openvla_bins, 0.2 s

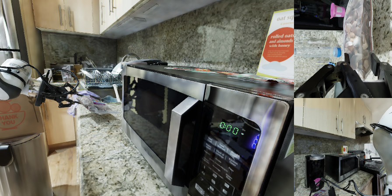R -358 6 768, 88 26 39, -30 95 3, 37. Camera 321, 6 -96 -27

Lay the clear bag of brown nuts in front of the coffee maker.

128 134 130 128 128 129 0
